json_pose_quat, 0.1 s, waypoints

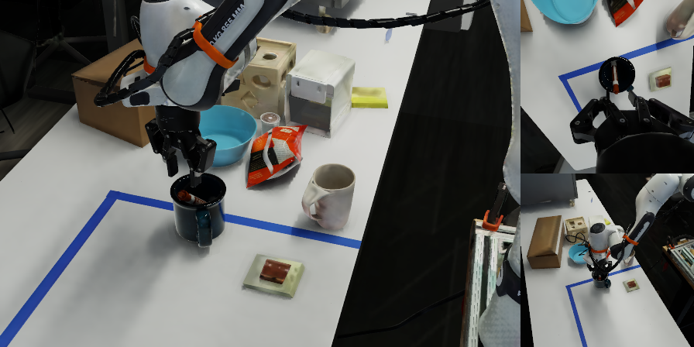R 590 -185 145, -1 0 -100, -95 32 0, 46. Camera 170 766 920, 23 -77 -60, -96 -28 0
{"arm": {"position": [0.590, -0.185, 0.145], "rotation": [0.003, 0.583, -0.812, -0.001], "gripper": 0.046}}

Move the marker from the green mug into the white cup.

{"arm": {"position": [0.589, -0.185, 0.136], "rotation": [0.004, 0.587, -0.810, -0.002]}}
